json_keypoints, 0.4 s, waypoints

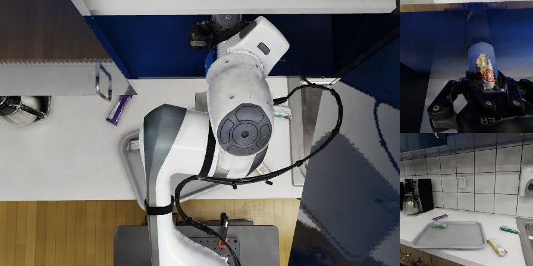R 665 -68 711, 72 1 -69, 0 100 1, 58. Camera 360 -14 1414, 12 -1 -99, 0 -100 1
{"arm": {"points": [578.8, -69.1, 794.6, 665.4, -107.2, 711.0, 665.1, -29.2, 711.5]}}

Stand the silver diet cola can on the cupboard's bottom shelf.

{"arm": {"points": [578.7, -69.1, 794.7, 665.1, -116.8, 710.9, 664.7, -19.6, 711.6]}}
